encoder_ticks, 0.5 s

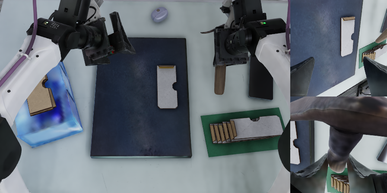R joints 10 112 95 -48 -5 6, 433 -210 123, 40 15 -90, 12 -99 -12, 31. L joints -18 109 95 -39 20 -34, 420 84 175, 42 -51 -75, 2 -82 57, 84. Camera -4 2 880, 39 1 -92, 2 -100 0
2165,3325,3131,1501,1993,2116,31,1838,3292,3123,1600,2280,1659,84

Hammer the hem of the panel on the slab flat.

2171,3399,3189,1431,2055,2076,18,1838,3292,3123,1600,2280,1659,84
